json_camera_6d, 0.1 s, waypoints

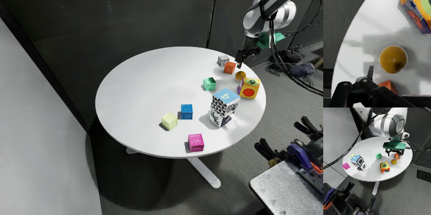R 460 -232 864, 10 70 71, -89 38 -25, 84. Camera 602, -8 -69 -71
{"arm": {"position": [0.460, -0.232, 0.864], "rotation": [0.442, 0.607, -0.661, -0.891, 0.382, -0.246], "gripper": 0.084}}

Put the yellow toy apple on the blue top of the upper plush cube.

{"arm": {"position": [0.458, -0.236, 0.869], "rotation": [0.448, 0.615, -0.649, -0.890, 0.373, -0.262], "gripper": 0.084}}
